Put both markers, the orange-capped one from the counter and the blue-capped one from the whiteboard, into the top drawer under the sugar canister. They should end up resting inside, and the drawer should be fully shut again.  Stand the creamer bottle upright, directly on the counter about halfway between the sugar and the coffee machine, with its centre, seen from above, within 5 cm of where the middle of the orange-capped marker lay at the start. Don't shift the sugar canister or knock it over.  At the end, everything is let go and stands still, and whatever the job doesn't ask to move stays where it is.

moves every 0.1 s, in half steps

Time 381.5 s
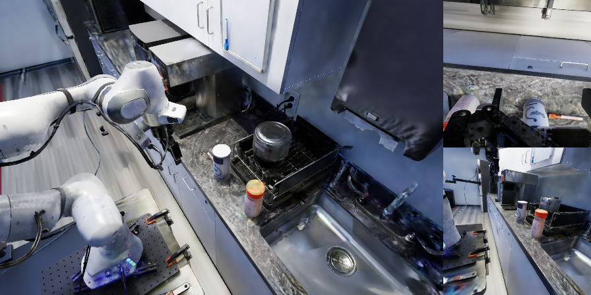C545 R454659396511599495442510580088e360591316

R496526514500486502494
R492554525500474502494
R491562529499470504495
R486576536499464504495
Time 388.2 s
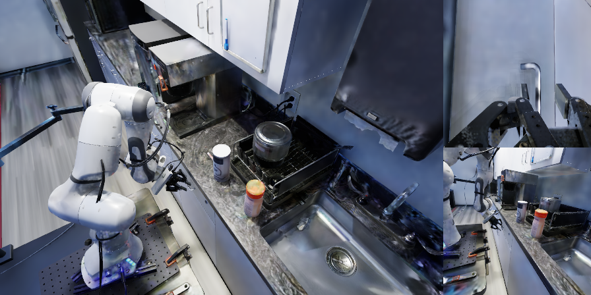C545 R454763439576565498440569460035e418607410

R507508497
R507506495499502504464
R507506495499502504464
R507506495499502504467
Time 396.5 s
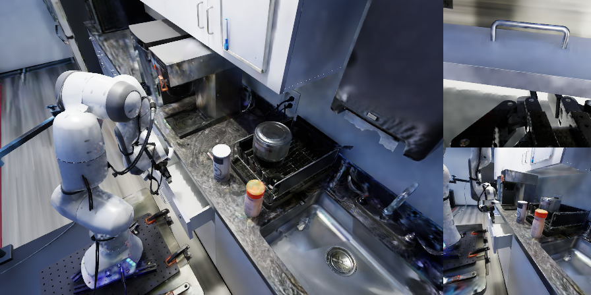C545 R430747437519598496442514580019e418584385

R450494468505502505500
R456494471505500505500
R464494474505500505500
R465494476505500505500
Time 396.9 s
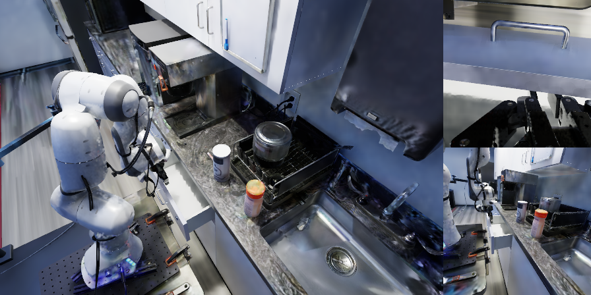C545 R427747435519598496442514580019e417584383

R489454490505504505500
R509414505505506505500
R533396519507518505500
R559392523508530501500
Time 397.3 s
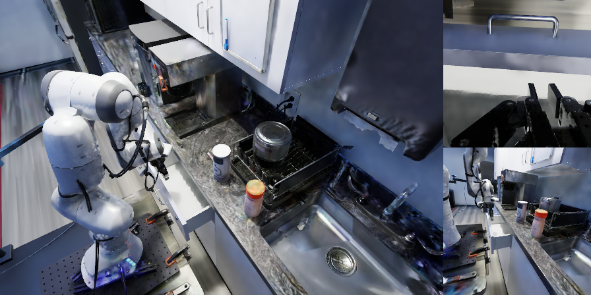C545 R429739439516599497447511584019e415580378

R572406519508540501500
R576424520506546501500
R554452515504536501500
R556462519504538503500
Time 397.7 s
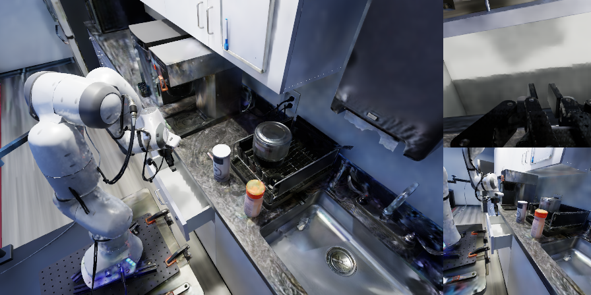C545 R439728442515599497465508593019e412577369

R557466521504544503500
R569466525506552503500
R577464528506556503500
R579468526506560503506
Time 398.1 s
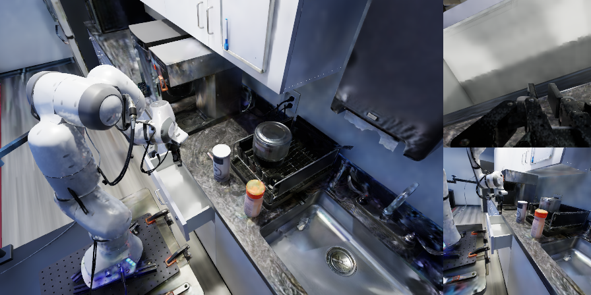C545 R448722446511599496488505599020e413577369

R579472524506560503506
R578478522506562503509
R578484522503562505500
R578488522503562505507
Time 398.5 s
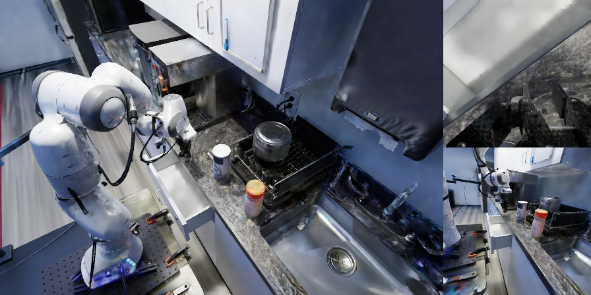C545 R459718449508600496516502599030e415577369

R579490523503562505500
R579490523503562505506
R579492523503564505500
R579490523503564505506
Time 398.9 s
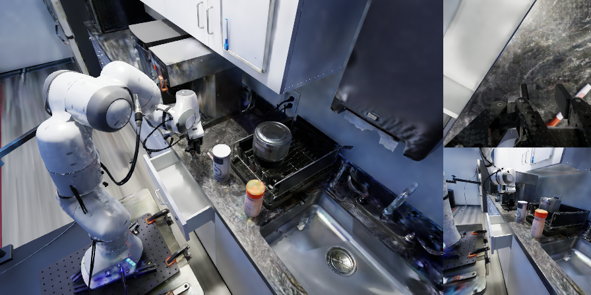C545 R469715452505600497544501590036e419579372

R579490523503564505500
R560496517502546502500
R556498515502542502500
R552498514502542502500
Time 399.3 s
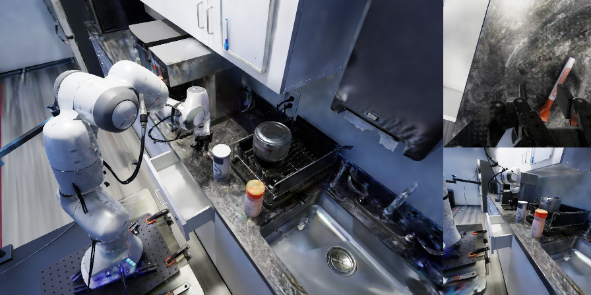C545 R477713455503600498563500578039e422580374

R551498512502542502500
R543498509502532502500
R540500506502528502507
R536502506500526502507
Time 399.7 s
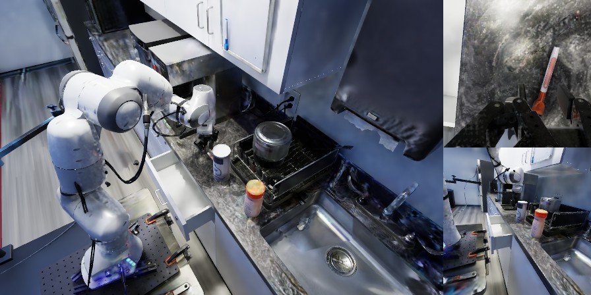C545 R481711457501600499573499568043e424581375

R534502503500524502505
R534502503500524502500
R532502503500522502500
R532500503500522502500
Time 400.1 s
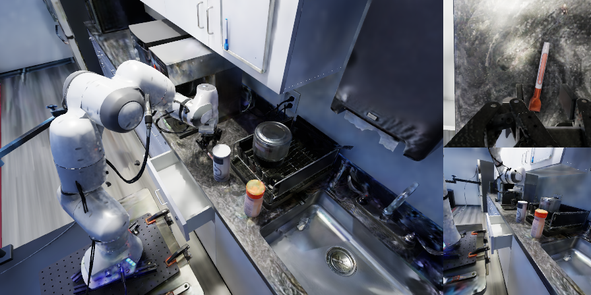C545 R484711457500600500578500562045e425582376

R532500503500522502500
R526502502500518500500
R522504499500514500500
R517506497500510500500
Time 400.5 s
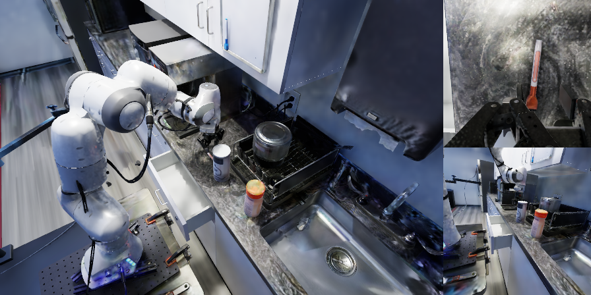C545 R486710458500600500581500558045e426583376

R515508496500508500500
R515506496500508500500
R515506496500508500500
R514506498500506500500
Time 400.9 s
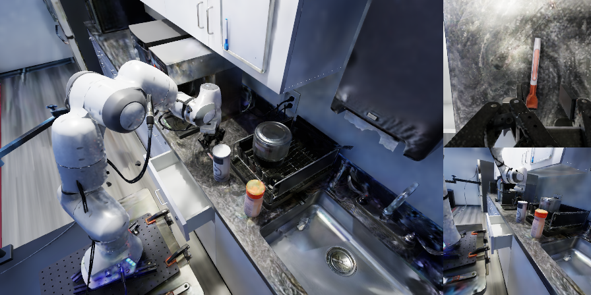C545 R487711458500600500583500556045e426583376

R510504500
R504504503
R499502504
R495500503
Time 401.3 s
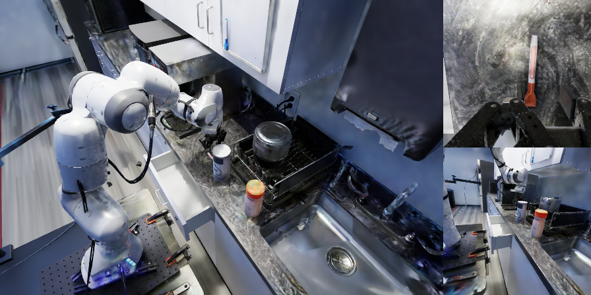C545 R488711457500600500584500555045e427583377

R498498502
hold
hold
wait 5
R500528498500500500494
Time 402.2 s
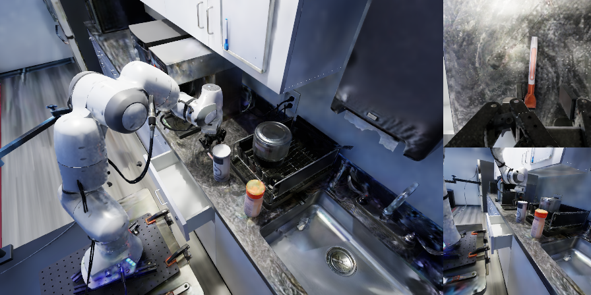C545 R488711458500600500584500555045e427584377

R502556498500500500494
R503578496500500500495
R503592496
R503586496
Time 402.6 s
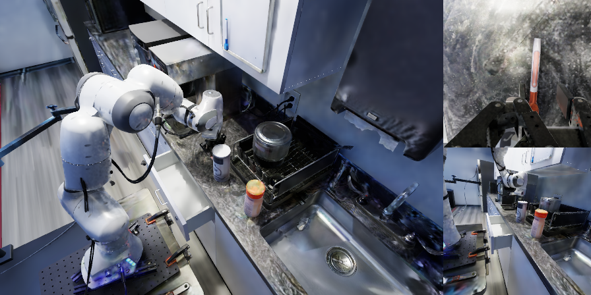C545 R488720458499600500584501555039e430586380

R502572498
R502552498
R502534498
R504522499
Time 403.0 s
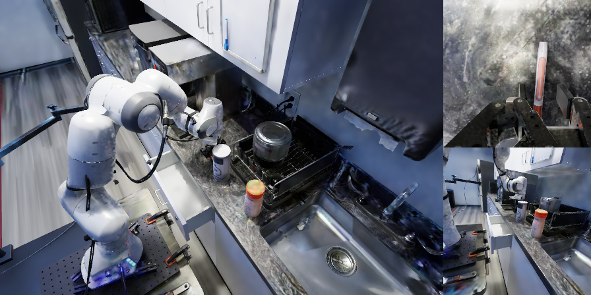C545 R488728457499600500584501555039e433589384

R504518499
R504514499
R504510499
R504508499
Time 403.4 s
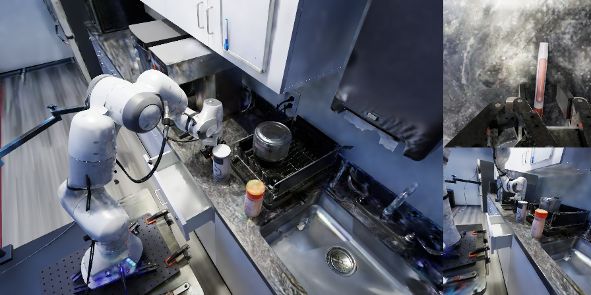C545 R488729458499600500584501555039e433590384

R504508499
R504508499500500498460
R504508499500500498460
R502508498500500498463
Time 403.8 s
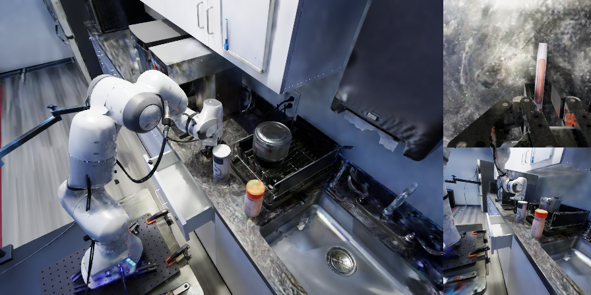C545 R488729458499600500584500555022e433590384

R503506496498500498472
R501508494498500500482
R499508494498500500490
R497464493498498500490
